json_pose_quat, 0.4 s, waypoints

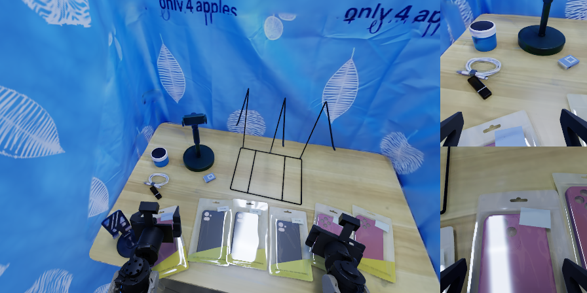R 392 -276 37, 71 -34 -62, -44 -90 0, 89. L 446 235 84, 93 -4 -37, -4 -100 1, 89. Base. Camera 159 60 708, 66 0 -75, 1 -100 0
{"right": {"position": [0.392, -0.276, 0.037], "rotation": [0.097, 0.876, -0.203, 0.426], "gripper": 0.089}, "left": {"position": [0.446, 0.235, 0.084], "rotation": [0.014, 0.827, -0.014, 0.562], "gripper": 0.089}, "base": [0.000, 0.000, 0.000]}

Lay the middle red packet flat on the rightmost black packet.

{"right": {"position": [0.405, -0.282, 0.036], "rotation": [0.082, 0.881, -0.198, 0.423], "gripper": 0.088}}
